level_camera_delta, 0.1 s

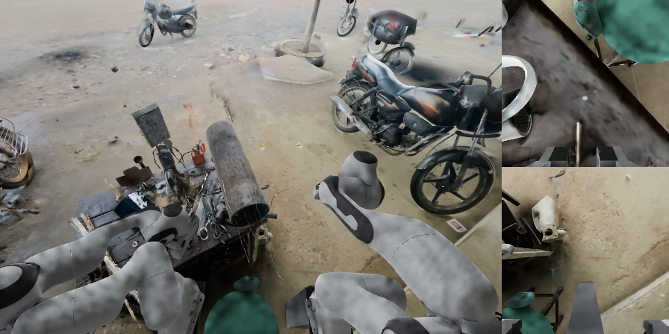R 347 765 422, -1 100 -1, 100 1 -7, 78. L -297 1020 343, 2 99 -10, -27 -9 -96, 17. Camera 1072, 0 78 62, 100 0 0

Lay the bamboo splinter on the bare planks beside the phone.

L503515499505497501499
